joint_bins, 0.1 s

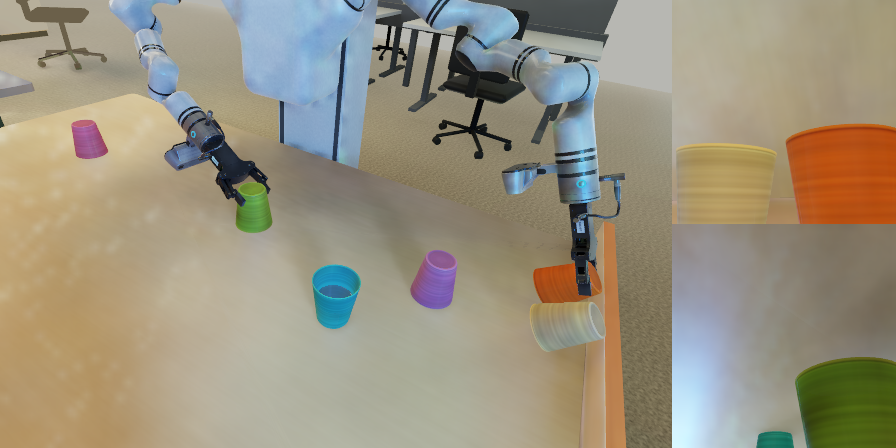R joints 49 107 -148 -66 -46 -18 -89, 330 150 91, 16 87 -46, -98 18 0, 59. L joints 0 -74 61 43 134 57 -31, 204 763 88, 24 44 -86, -97 19 -18, 59. Camera 852 616 513, -73 -37 -58, -50 86 8

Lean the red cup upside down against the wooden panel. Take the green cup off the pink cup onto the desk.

126 130 130 131 128 126 125 192 126 128 128 123 127 126 131 194
